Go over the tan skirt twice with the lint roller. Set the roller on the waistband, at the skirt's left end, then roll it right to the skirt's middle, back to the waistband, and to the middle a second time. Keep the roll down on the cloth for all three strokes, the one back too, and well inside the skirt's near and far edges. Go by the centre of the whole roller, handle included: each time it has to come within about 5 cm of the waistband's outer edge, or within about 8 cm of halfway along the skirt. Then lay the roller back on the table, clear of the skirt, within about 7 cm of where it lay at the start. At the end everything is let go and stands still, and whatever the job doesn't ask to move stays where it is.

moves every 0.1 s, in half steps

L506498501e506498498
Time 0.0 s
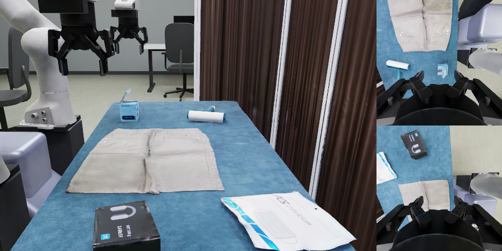C520 R439535428500600499400500507085e321450436 L443536557498600500400498501085e326450560

L522496504e523488499
L549492508500504500500e551478497
L583490516500506500500e590464494
L619496525499510503500e634452494
L653508536499512506500e677446493
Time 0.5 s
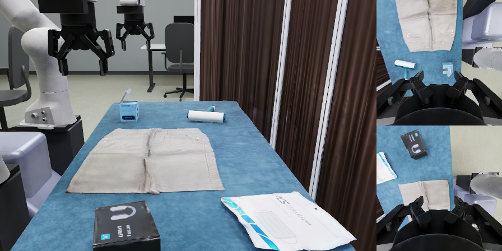C520 R439535428500600499400500507085e321450436 L452532558502600500400502503085e333448559

L680524547498514508500e715450496
L703546555498514508500e743462501
L715568564498516508500e760484509
L721590572498516508500e766508517
L718610579498516508500e763536524
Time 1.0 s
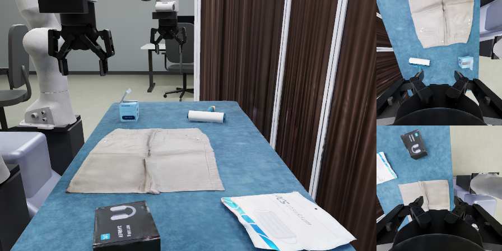C520 R439535428500600499400500507085e321450436 L485539568502600500401502511085e368443560

L709628583499516506500e753562530
L696642584499516506500e734582534
L677650582499516503500e712598537
L654650577499514503500e685608541
L631642568498514501500e657610538
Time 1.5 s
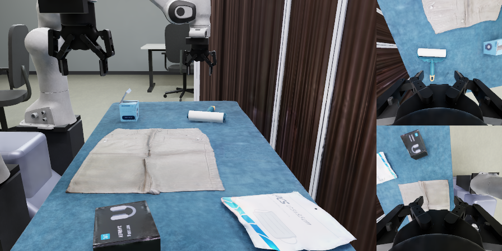C520 R439535428500600499400500507085e321450436 L516564584500600501402500519085e405455565

L607626558498512501500e626602535
L584602545498510501500e597588528
L561570529498508501500e566566523
L541538513497506499500e541542513
L527516504
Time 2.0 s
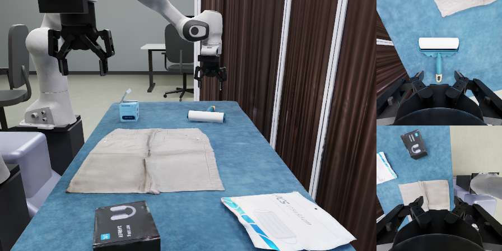C520 R439535428500600499400500507085e321450436 L526579591499600501403499523085e420467569

L517506500
L512504499
L509506499
L506510498
L503510498
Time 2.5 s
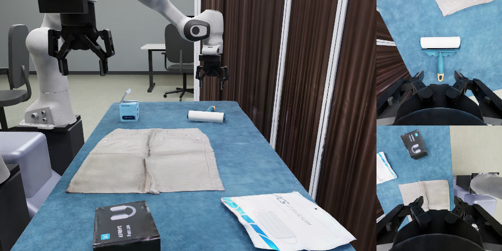C520 R439535428500600499400500507085e321450436 L528579591500600501403500525085e421468569

L503510498
L503506498
hold
hold
L499496498
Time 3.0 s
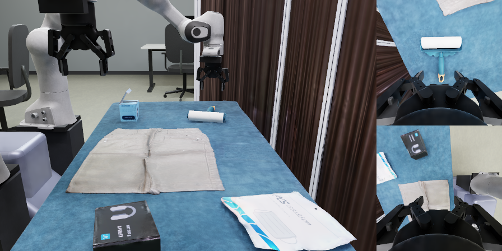C520 R439535428500600499400500507085e321450436 L529580591500600500403500525085e422469570

L496496498
L494498499
L494498499
L494498499
L497498499
L497498499
L497498499
L497510507
L497522514
L498542526500498500491
L499562534500498500491
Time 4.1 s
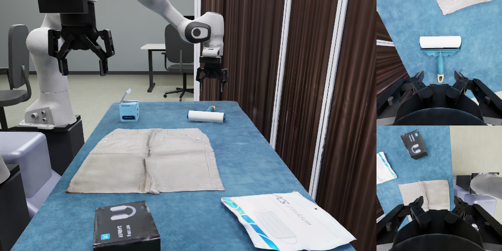C520 R439535428500600499400500507085e321450436 L528582593499600500403499524080e422470571

L502578538500498500487
L506586537501498497495
L512584528502498496491
L516574520502498496495
L517560515
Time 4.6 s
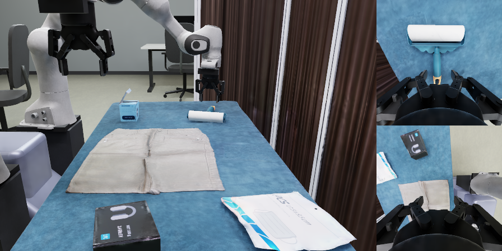C520 R439535428500600499400500507085e321450436 L526595597497600499403498523066e426475573

L520540511
L518532509503500493496
L518528509503500493500
L516528509
L513528508
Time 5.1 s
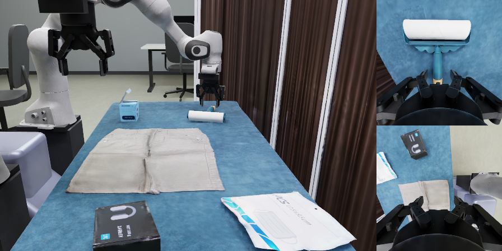C520 R439535428500600499400500507085e321450436 L527600598498600499403498523062e428478574

L513526508
L513526508502500496495
L515528507502500496495
L515526507502500496495
L516522509
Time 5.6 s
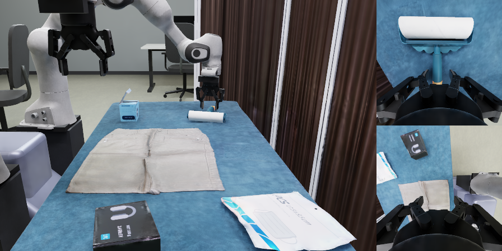C520 R439535428500600499400500507085e321450436 L526603598497600499403498523057e429480574

L516518509
L516512509
L516510509
L515510507
L512510507
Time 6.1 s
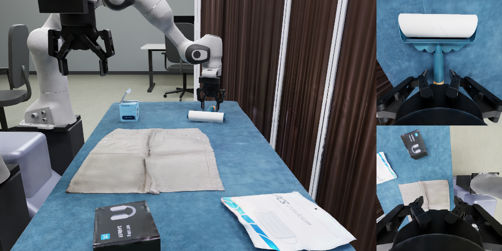C520 R439535428500600499400500507085e321450436 L528604598499600499403499523057e430481574

L508508504
L505504504
L501500502
hold
hold
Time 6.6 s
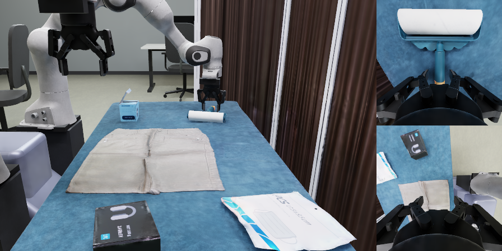C520 R439535428500600499400500507085e321450436 L529605599500600500403500523057e430482574

hold
hold
hold
hold
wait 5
L497498499500500500460
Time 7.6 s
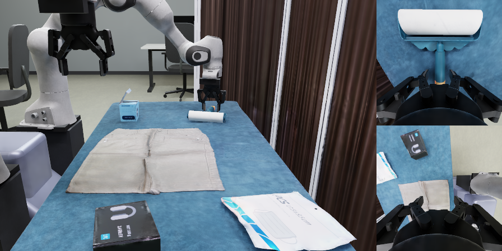C520 R439535428500600499400500507085e321450436 L529605599500600500403500523057e430482574

L497498499500500500460
L497498499500500500460
L497498499500500500460
L497498499500500500472
L497498499500500500472
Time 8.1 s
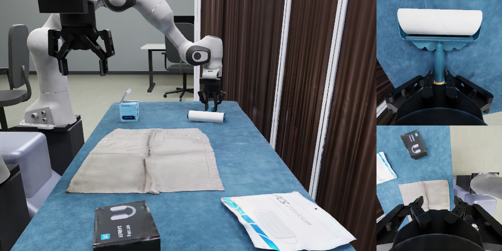C520 R439535428500600499400500507085e321450436 L529605599500600500403500523027e430482574

L497498499500500500472
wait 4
L496486498
L496472498
L486446490
L476424483503500501490
L455420470506498501490
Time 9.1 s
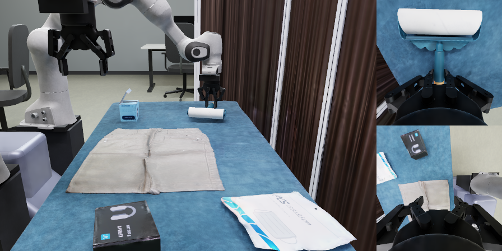C520 R439535428500600499400500507085e321450436 L528599598501600501403501523027e428477573

L439422460508494502490
L420438450514492503490
L411452447518488502490
L409468448524488500490
L409478448528488498490
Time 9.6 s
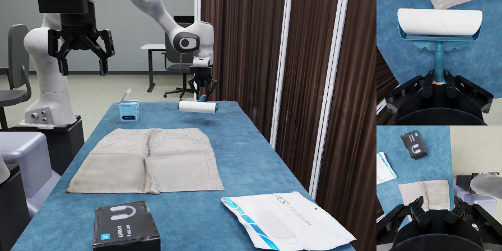C520 R439535428500600499400500507085e321450436 L516590588500600508402499519027e418464565

L412482449529488497490
L413480450529486497490
L416478451528486495490
L420476453530486494490
L422474454530488494490
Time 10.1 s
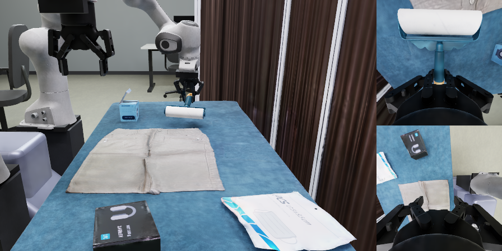C520 R439535428500600499400500507085e321450436 L502588579499598522401497512027e408456557

L424474453529488492490
L424474453527488494490
L422472454527488494490
L422472456525488495490
L426470459525490495490
